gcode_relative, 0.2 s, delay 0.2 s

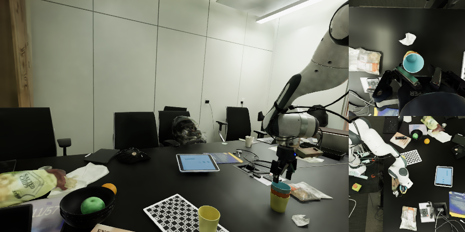R 481 -258 142, -1 1 -100, 0 100 1, 88. Camera 41 524 511, 89 -43 -13, -43 -90 6

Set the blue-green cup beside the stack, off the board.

G91 G1 X0.3 Y0.2 Z-8.4
